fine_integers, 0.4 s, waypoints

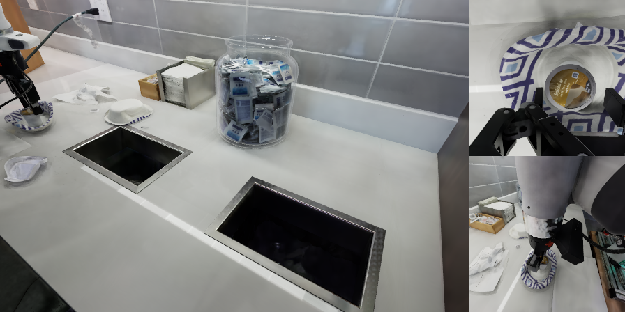R 440 279 50, 0 -2 -100, 0 100 -2, 65. Camera 233 -598 389, 66 45 -60, 58 -82 1
44041,27874,4984,8,31365,-352,6549

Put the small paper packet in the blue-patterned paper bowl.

48349,26703,10246,-3708,31180,-106,4236
